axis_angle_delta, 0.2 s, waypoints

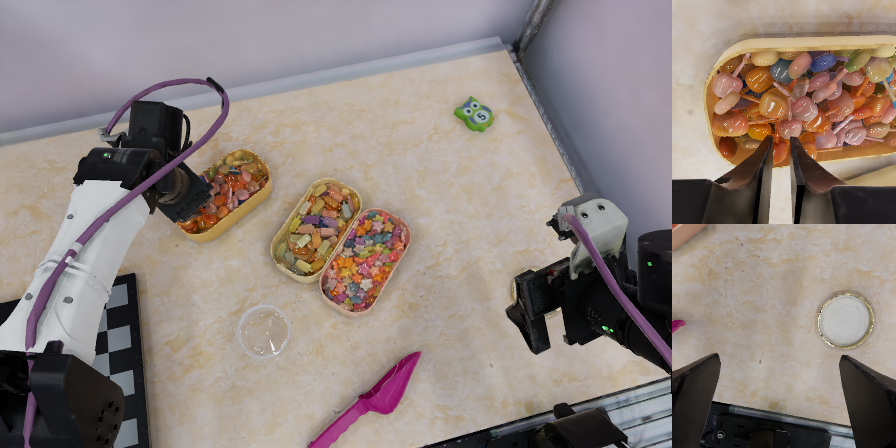R 203 -292 199, 62 11 -78, 18 -98 0, 86. L 502 146 70, 39 3 -92, 48 -86 17, 11. Camera 152 0 740, 36 -10 -93, -24 -97 1

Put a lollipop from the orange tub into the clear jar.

right position: 0.0 0.0 0.0; rotation: -0.56 -0.54 0.63 0.5
left position: 0.0 0.0 -1.5; rotation: -0.13 0.97 0.18 0.7; gripper: 1.1
